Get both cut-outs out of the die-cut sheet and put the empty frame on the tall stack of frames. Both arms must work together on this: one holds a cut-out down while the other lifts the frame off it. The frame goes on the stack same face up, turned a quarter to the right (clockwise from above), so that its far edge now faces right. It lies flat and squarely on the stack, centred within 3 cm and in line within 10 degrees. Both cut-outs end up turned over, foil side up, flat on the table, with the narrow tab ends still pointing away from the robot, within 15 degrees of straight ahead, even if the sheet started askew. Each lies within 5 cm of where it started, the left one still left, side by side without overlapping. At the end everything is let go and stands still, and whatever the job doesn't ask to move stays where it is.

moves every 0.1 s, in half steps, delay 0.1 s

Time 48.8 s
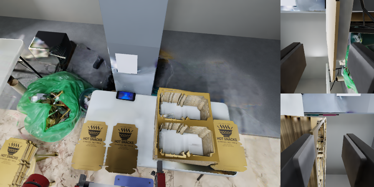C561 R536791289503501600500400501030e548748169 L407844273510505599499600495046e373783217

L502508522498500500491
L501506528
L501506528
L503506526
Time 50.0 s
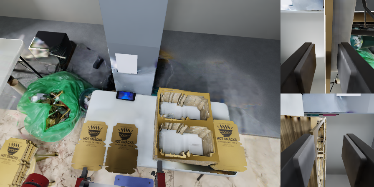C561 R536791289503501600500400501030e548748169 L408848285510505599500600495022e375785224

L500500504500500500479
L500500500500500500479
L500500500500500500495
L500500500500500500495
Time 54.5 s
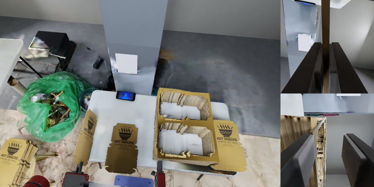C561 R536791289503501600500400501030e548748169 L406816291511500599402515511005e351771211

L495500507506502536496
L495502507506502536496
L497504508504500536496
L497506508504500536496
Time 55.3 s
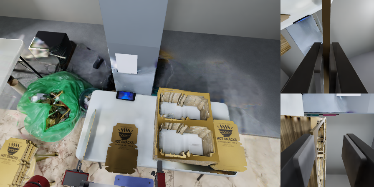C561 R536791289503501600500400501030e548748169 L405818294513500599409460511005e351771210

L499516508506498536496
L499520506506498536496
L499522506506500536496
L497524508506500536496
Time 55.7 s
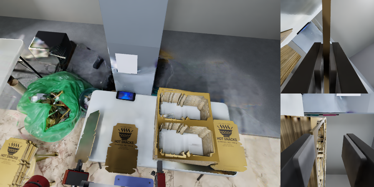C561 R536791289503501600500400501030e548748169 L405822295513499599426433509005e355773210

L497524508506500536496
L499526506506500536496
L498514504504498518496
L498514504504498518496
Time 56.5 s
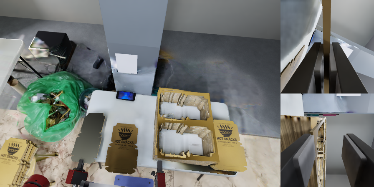C561 R536791289503501600500400501030e548748169 L404831296513498599461408503005e361777214

L500518504504498522496e507512525
L505518506504500522496
L500524504505500528496
L500520504502500522496
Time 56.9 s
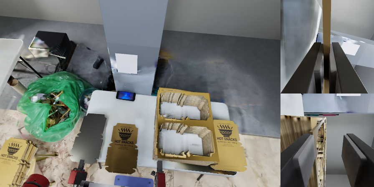C561 R536791289503501600500400501030e548748169 L404835297513497599476403500005e364779218

L500520502504498522496
L500526500505498526496e524516536
L500522504502498522496e516514537
L503520506499502510496
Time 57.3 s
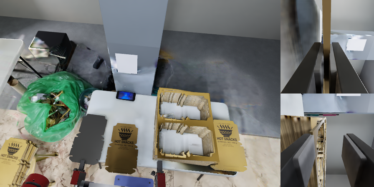C561 R536791289503501600500400501030e548748169 L404841297512497599498400497005e368782223

L502526504494500501496
L502522502492500501496
L500518500492500501496
L498520498490500501496
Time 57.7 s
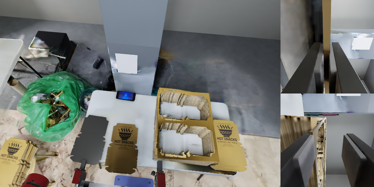C561 R536791289503501600500400501030e548748169 L404846297513502599500400502005e370783225

L500512500494500501518
L500502498498500500517
L500500500500500500508
hold
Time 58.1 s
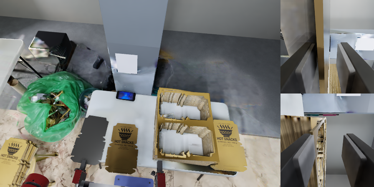C561 R536791289503501600500400501030e548748169 L404848297513505599501400505022e369783225

hold
hold
L499500490500500500507
L498500482500500500507
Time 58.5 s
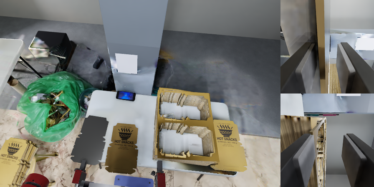C561 R536791289503501600500400501030e548748169 L404848297513505599501400505024e369783225

L496502480
L496500482500500500507
L498500484500500500507
L499500486
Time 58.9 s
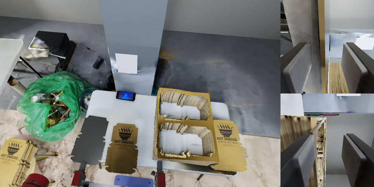C561 R536791289503501600500400501030e548748169 L403847293513505599501400505034e369783223

L499500486
L499500488
L499500490
L499488490498500500514
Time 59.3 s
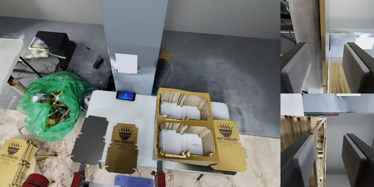C561 R536791289503501600500400501030e548748169 L403847291513505599501400505035e369782222

L499478490498500500514
L497474488e470486485
L497484492e481494496
L500496496
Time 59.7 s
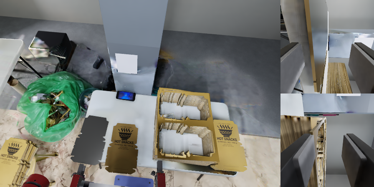C561 R536791289503501600500400501030e548748169 L403843289513506599501400506050e365780218

hold
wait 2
L525508491498502500500e516504498
L596524470488506501500e551514489
L678532452480512504500e592518479
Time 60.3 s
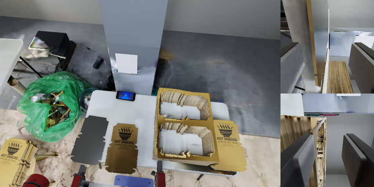C561 R536791289503501600500400501030e548748169 L408845287515508599502400508050e368781218

L730518443480518502500e620516478
L744492448484520500500e627508483
L717470462490520499500e613500489
L641470480496512498500e574496495
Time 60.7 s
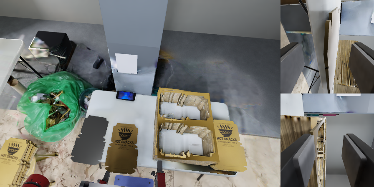C561 R536791289503501600500400501030e548748169 L455847276528521594508402520050e388783214

L554486493e530498499
L510496499
hold
hold
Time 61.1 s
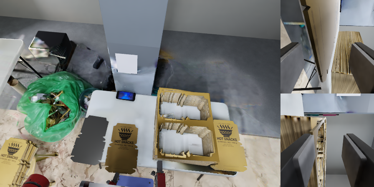C561 R536791289503501600500400501030e548748169 L467844274531522592507403521050e397783213

hold
L503508510500500500490
L506516518500500500490
L508516523
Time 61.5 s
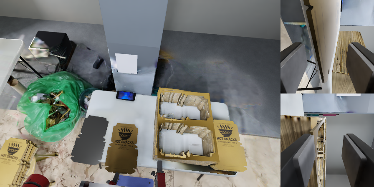C561 R536791289503501600500400501030e548748169 L467845274532523592508403521043e397783214

L506510518
L506508518500500500489e507508531
L506512521500500500489e512508539
L508508519500502500486
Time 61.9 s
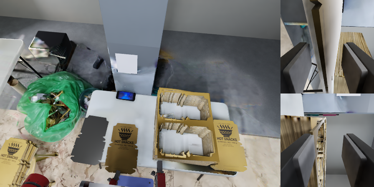C561 R536791289503501600500400501030e548748169 L468848279531523592508403521032e400784220

L505504514500500498489
L503494506500500500489
L502488504500500500492
L494488499500492500500
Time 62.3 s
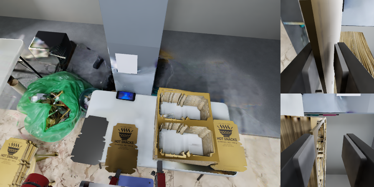C561 R536791289503501600500400501030e548748169 L469848281532523592508403521015e401785223

L490488501500484500500
L484488502498480498500
L480488502498482500500
L488492499498490500500
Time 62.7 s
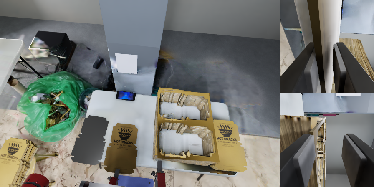C561 R536791289503501600500400501030e548748169 L466846281521523595505403523014e403784220

L488494501500490500500
L482494502500486500500
L488496501498488500500
L492496501498488500500
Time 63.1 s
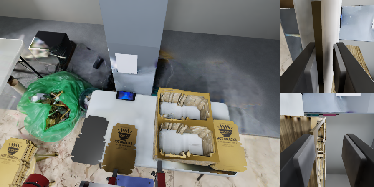C561 R536791289503501600500400501030e548748169 L463844282514523596504403523014e405783218

L490496501500484500500
L496498500500490498486
L502498502500498498486
L500500500500500500492
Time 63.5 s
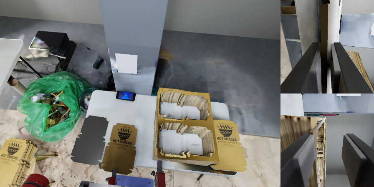C561 R536791289503501600500400501030e548748169 L462844282505524597502403524008e409782218

L500500500500500500492
L500500500500500500492
L500490500506500499492
L500480502514500499492
L502476502512500499493
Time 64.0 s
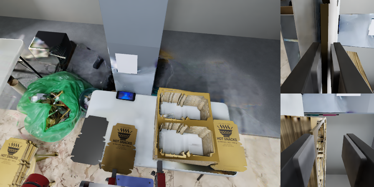C561 R536791289503501600500400501030e548748169 L461842281505520598501402520007e410782219

L502472504508500499494
L500472500508500499494
L500474498508500499495
L500486498
